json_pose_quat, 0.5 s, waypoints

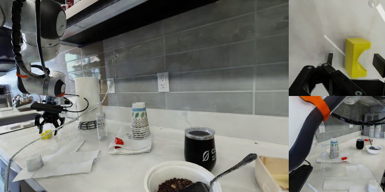R 280 616 22, -20 13 -97, -81 53 24, 68. Camera 130 -317 268, 70 71 -9, 71 -71 -6
{"arm": {"position": [0.280, 0.616, 0.022], "rotation": [0.057, 0.471, -0.874, -0.108], "gripper": 0.068}}

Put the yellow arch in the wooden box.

{"arm": {"rotation": [0.057, 0.471, -0.873, -0.108], "gripper": 0.024}}
